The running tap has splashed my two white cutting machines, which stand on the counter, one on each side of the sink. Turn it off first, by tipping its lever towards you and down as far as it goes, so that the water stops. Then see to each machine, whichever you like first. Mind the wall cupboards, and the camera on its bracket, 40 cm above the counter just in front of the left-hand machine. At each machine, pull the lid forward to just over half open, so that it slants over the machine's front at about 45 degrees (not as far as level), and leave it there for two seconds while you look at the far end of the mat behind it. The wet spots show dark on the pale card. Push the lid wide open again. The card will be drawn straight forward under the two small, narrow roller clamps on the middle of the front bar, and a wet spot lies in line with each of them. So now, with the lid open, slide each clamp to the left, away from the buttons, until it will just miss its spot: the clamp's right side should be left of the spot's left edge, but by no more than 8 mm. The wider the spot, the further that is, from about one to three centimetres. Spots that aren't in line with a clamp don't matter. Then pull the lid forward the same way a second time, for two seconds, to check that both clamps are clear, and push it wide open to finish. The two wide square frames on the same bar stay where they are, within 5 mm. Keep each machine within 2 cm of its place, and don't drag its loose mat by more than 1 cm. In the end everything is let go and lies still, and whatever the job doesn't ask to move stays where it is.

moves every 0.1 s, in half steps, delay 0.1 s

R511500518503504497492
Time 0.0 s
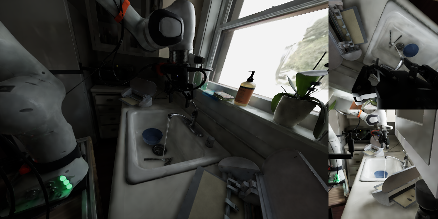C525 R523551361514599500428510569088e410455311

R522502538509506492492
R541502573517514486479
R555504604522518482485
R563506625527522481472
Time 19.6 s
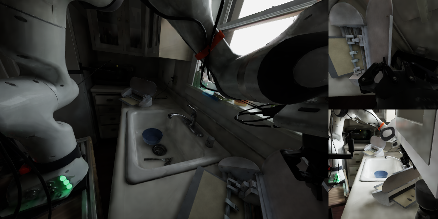C525 R594557278539588474574453451046e458467317

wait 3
R495480503
R490456505
R475438515
R457424525
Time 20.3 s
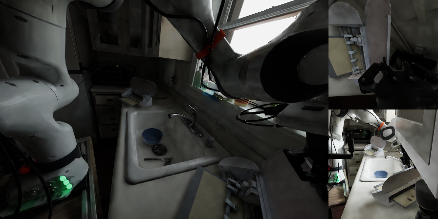C525 R594555277540588474573452452046e457466316

R418444551
R388462575
R359506590505498506500
R343538593506498508500
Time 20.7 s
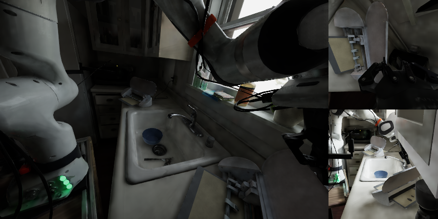C525 R587547283541587472572450452046e448462317

R353582575509498511485
R370610558513498512485
R393634539515498513477
R410644530514498515488
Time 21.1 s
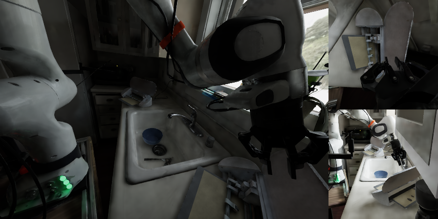C525 R571560290535590475575456451031e440459317

R422646525513500514478
R431646523515500513487
R442632520513500512482
R451618517514500510491
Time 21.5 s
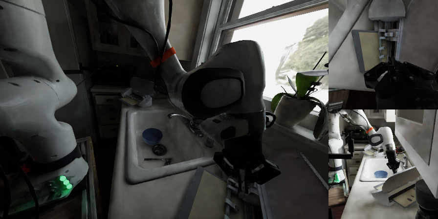C525 R561581292529593479578464449008e444460317

R467594511510498507492
R479576506507498504500
R489564503505498504500
R496558501
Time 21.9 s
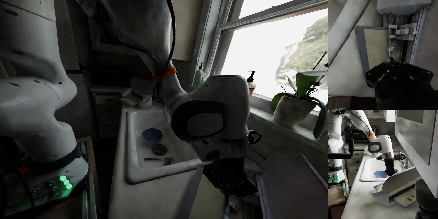C525 R558593293527595481578467447000e450463318

R498554501
R502548501
R503534503
R503520505
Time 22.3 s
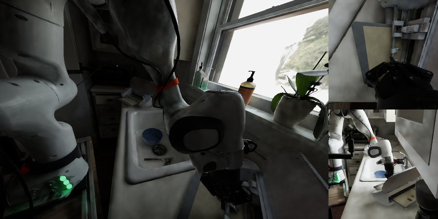C525 R558601291526595481579468447000e456466318

R502508509
R499502510
R497498510
R495498509
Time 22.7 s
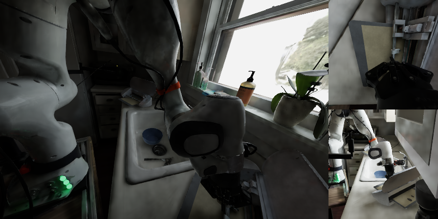C525 R559602292526595482579468447000e458467319

R496498505
R495498503
R496498501
R496498501
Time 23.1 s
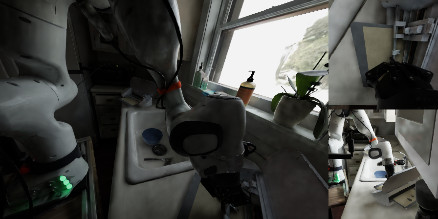C525 R559603292526595483579469448000e458467318

R496498501
R496498501
R496498501
R496498501
R496498501
R496498501
R496498501
R496500501
R496500501
hold
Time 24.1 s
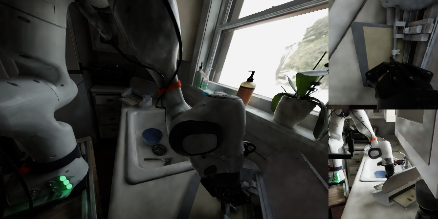C525 R559602292526595483579469448000e457466318

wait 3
R505500506
R507500511
R512500516
R515500519
R519500520
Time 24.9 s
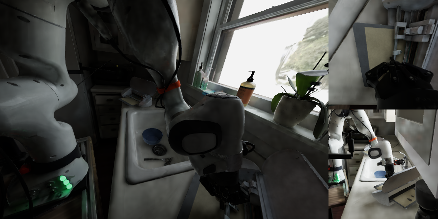C525 R558602293526595483580469448000e457466319

R523500521
R522502517
R519502512
R516504509
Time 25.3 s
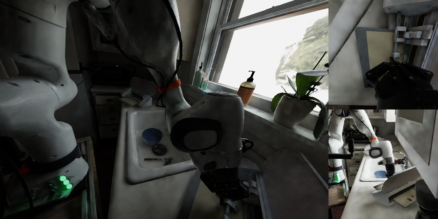C525 R559602295526595484580470449000e457466319

R513506506
R513506504
R513506504
R513506504
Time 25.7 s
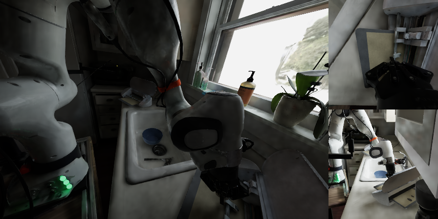C525 R560602296526595484580470448000e457466319

R510506501
R507508496
R504506493
R502502494
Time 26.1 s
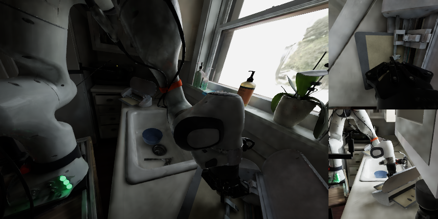C525 R561602297525595483579470447000e458467320

R502500494
R502500494
R502500494
R502500494
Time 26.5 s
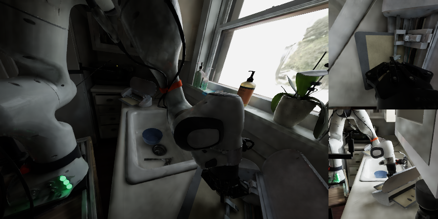C525 R561603297525595483579470447000e458467320

R502500494
R502500494
R502500494
R502500494
R504500495
R493498489
R482498482
R478498475
R474498467
R484498470
R495500474
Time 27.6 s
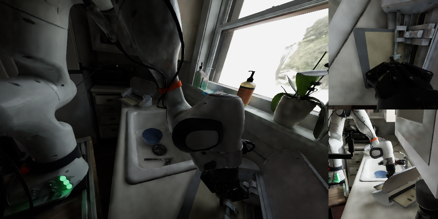C525 R559603295524595483579470446000e458467320

R499498481
R501498484
R501498484
R501498484
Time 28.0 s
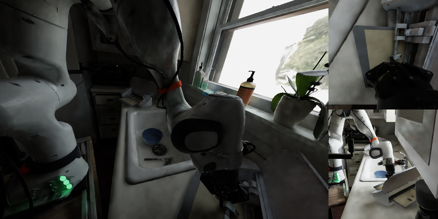C525 R559603294524595483579470446000e458467320

R501498484
R501498484
R501498484
R501498484
R501498484
R501498484
R501498484
R501498484
R501498484
R504498487
R507498492
R509498497
R512498501
R515498505
R518498510
R521498514
R524498518
R527498522
R528498525
R530498526
R530498526
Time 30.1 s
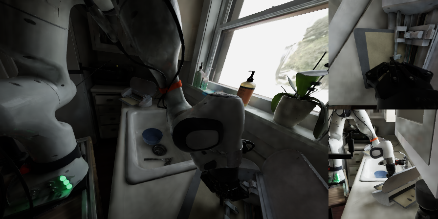C525 R560603296524595483579470447000e458467320

R525498520
R523498515
R519498512
R518498510
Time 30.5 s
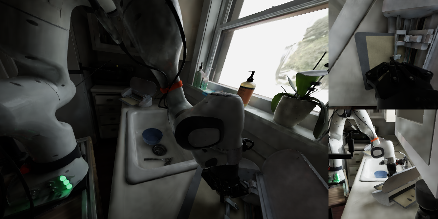C525 R561603298525595483580470447000e459467321

R518498510
R518498510
R518498510
R518498510
R517498507
R517498507
R517498507
R517498507
R517498507
R519498512
R523498515
R525498520
R527498522
R523498519
R521498514
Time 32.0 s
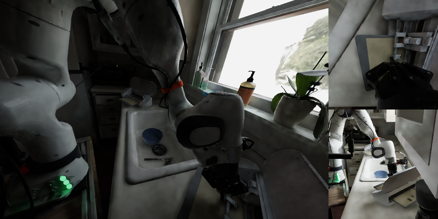C525 R562603299525595483580470447000e459468322

R520498510
R518498510
R517498507
R517498507
R517498507
R517498507
R517498507
R517498507
R517498507
R517498507
R517498507
R508492509
R499484512
R490478512
R483472514
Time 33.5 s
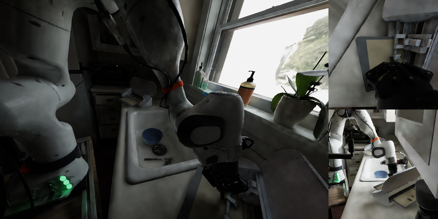C525 R563603300525595482579470447000e459468322

R474460496
R464452479
R448454456
R432464442
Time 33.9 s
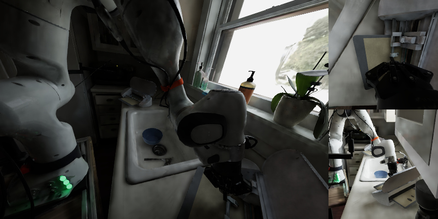C525 R562599295526595481577468445000e457466321

R423474436501492502500
R421480437502492501500
R430484454504492501500
R441486472504492499500
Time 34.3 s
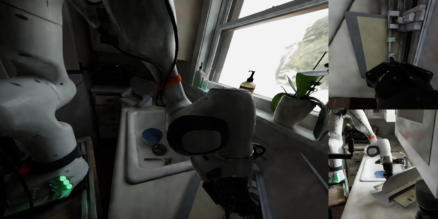C525 R556597284525595480578469445000e453464318

R459488496505492497500
R471488512503492497500
R483504522503492497500
R489520522503492497500
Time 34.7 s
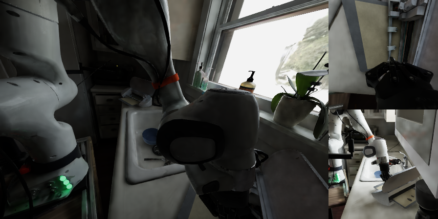C525 R552597279525595481578469446000e452463316

R494532521502492499500
R498540520502492499500
R498532520502494499500
R499520518502494499500
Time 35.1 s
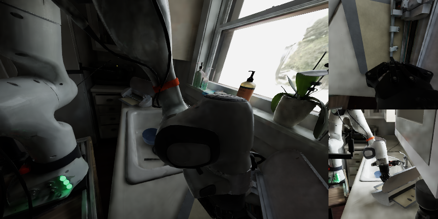C525 R552600279525595481578469446000e453464316

R499508516502494499500
R499500516502494499500
R499498516502494499500
R499498516502494499500
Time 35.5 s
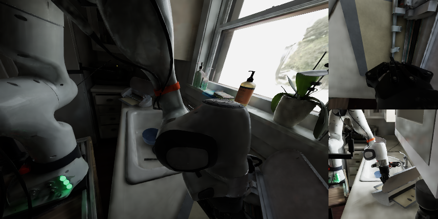C525 R552602279525595481578469446000e455465316

R498498514502494499500
R497498510
R494498507
R493498504
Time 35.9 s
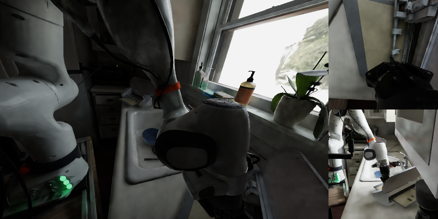C525 R552602281526595483579469448000e455465316

R493498504
R493498504
R493496504
R495496503
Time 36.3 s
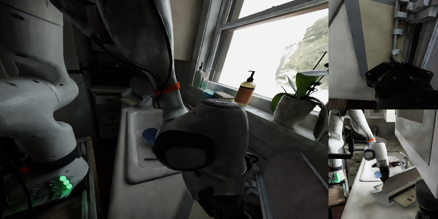C525 R552603281526595483580469448000e455465316

R498496501
hold
hold
hold
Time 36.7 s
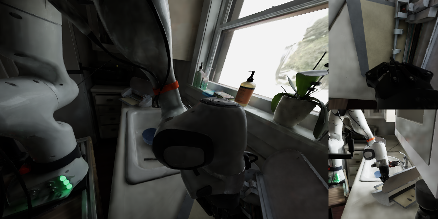C525 R551602281526595483579469448000e454465316

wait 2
R506504500
R512508501
R517508507
R521508513
R524508518
R526508518
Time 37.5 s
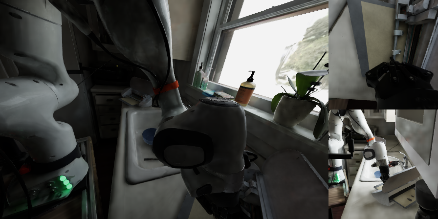C525 R552602283526595484580469448000e454465316

R527508521
R527508522
R525508522
R525510522
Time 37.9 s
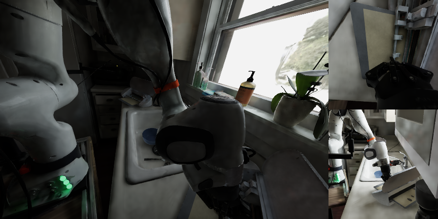C525 R554601286527595484580468449000e455465317

R521510514
R517510505499506504500
R513510498499506504500
R512510495499506504500
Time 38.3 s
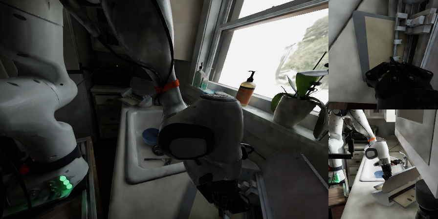C525 R555601288528595484580468449000e455465318

R512510495499506504500
R511510497499506504500
R511510497
R509508498
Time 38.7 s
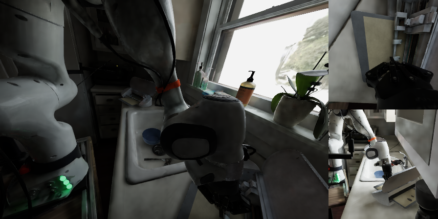C525 R555602288526595484580470448000e456465318

R507506496
R506504493
R507502492
R507500492
